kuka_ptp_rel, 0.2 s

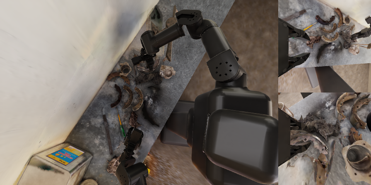R joints -45 -68 74 -88 -58 59 30, 294 -411 41, -15 24 -96, 46 -84 -28, 40. L joints -67 54 -90 -118 20 34 -51, 336 76 175, -15 -45 -88, -95 31 0, 51. Camera 330 -41 1087, 2 -16 -99, -99 -12 0

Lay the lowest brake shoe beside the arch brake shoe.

R: PTP_REL {A1 -1.68, A2 -3.11, A3 -1.14, A4 -4.56, A5 -1.76, A6 3.17, A7 -0.31}
R: GRIP(0.0)
L: GRIP(52.2)
